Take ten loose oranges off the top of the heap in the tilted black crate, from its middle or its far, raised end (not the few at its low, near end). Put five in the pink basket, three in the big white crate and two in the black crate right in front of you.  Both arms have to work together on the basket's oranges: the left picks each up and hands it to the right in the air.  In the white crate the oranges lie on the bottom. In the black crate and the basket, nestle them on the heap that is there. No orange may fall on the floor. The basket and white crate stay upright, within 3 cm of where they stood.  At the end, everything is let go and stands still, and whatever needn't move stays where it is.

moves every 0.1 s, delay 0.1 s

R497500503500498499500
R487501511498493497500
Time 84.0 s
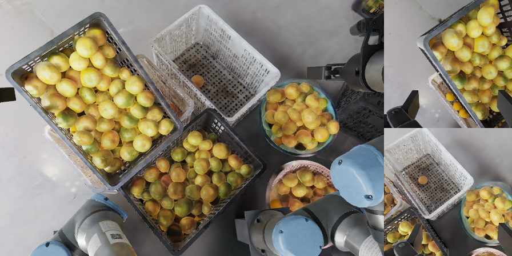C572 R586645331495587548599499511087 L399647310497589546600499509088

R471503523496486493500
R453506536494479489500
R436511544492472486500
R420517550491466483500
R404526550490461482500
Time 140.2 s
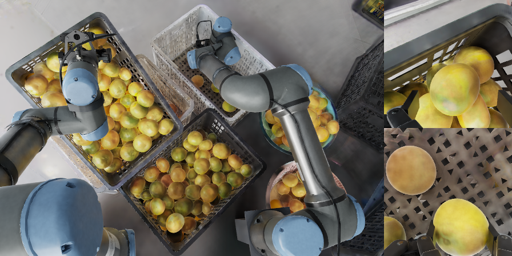C572 R540821436493600496485503599056 L424699377477561576597511520088

R499508499 L496508512
R499511498 L497509511
R499513499 L497508511
R499513499 L498507508
R499510499 L498505507
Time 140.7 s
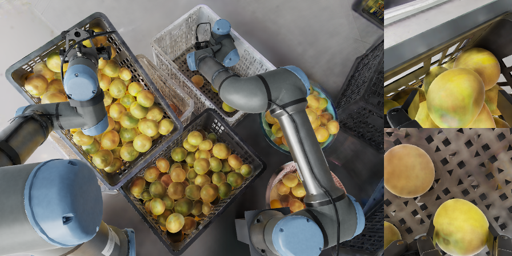C572 R540825436493600496485503599056 L423703381477561576597511520088

R499507499 L498503504
R499506499 L498502503
R499504500500500500518 L499501502500500500460
R500504499500500500518 L499501502500500500460
R500503499500500500518 L500500502500500500460
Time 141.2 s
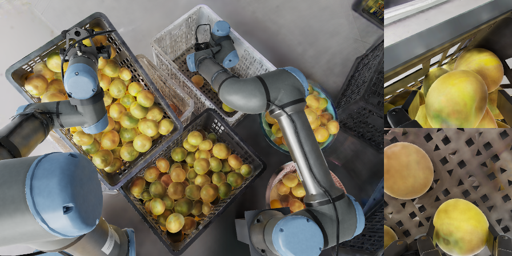C572 R540827436493600496485503599066 L423703383477561576597511520067

R500503499500500500515 L500501501500500500460
R500502499 L500501500500500500460
R500502499 L500501500500500500460
R500502499 L500501500500500500460
R500502499
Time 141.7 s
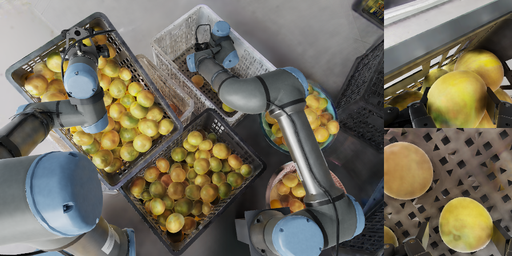C572 R540827436493600496485503599074 L423703383477561576597511520060

R500498499 L501497496
R499493500 L503493491
R499490500 L504490487
R499487502 L504488487
R499487502 L504488487
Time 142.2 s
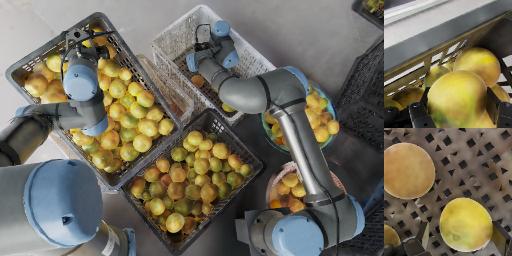C572 R540825436493600496485503599075 L424701379477561576597511520061

R500486502 L504488487
R500487502500500500513 L505488487
R500486502500500500513 L504488487
R499487502500500500512 L505488487
R499485502 L504489487
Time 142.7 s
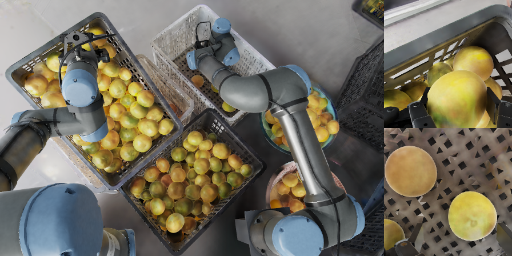C572 R540821436493600495485503599087 L425697374477561576597511520061

R500490501 L503492492
R500493501 L501495496
R500497502 L501498500
R500497502 L501498500
R500498501
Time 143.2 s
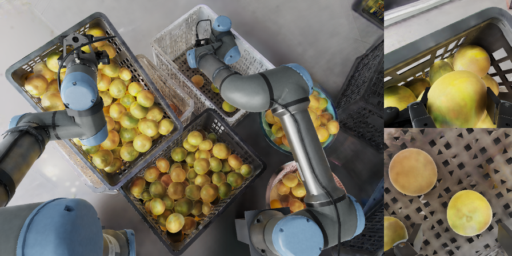C572 R540819436493600495485503599087 L426695372477561576597511520061

R500498501
hold
hold
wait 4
L511501499501502499490
L540503497504506494490
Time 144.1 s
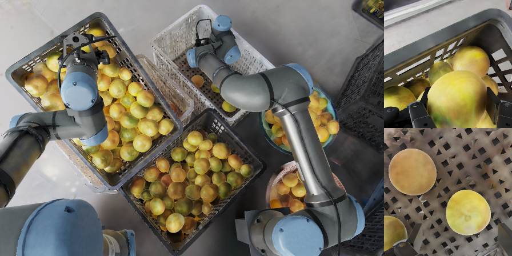C572 R540818436493600496485503599087 L426694372477561576597511520061

L583506489508512487490
L622509476510518479490
L650509455510524474490
L602507464505517482490
L607505446504519480490
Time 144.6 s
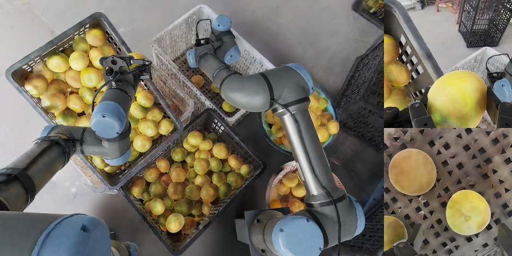C572 R540818436493600496485503599087 L476696359516551585598481493061

L614501425502522477490
L603501431502521479490
L589499422499521481490
L582497410498522481490
L573499417497519483490
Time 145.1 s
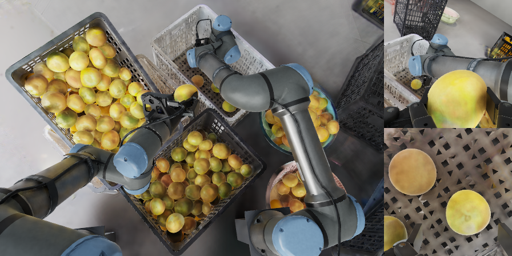C572 R540818436493600496485503599087 L518695326556538574580453464060

L552498425497517487490
L539498434496514489490
L539497431496515489490
L516500469497507495490
L503502493
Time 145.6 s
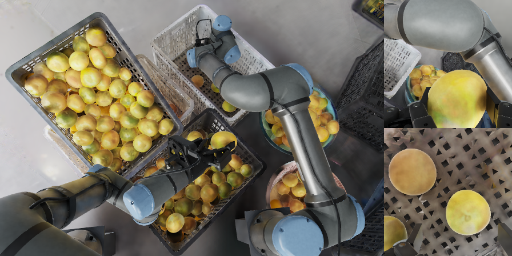C572 R540818436493600496485503599087 L536693298576530558562438451060

L500502500
L499502500
L499502500
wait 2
R500497499500501500500
R499488497499503501500
R498473493498507503500
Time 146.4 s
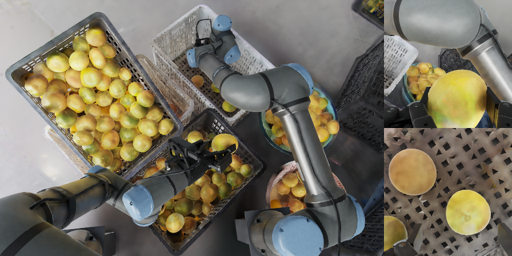C572 R540816436492600495487504599087 L536694298576530557562438451060

R496457489496511505500
R497443483495515506500
R497430477493517507500
R498419469492520508500
R498411461490522509500
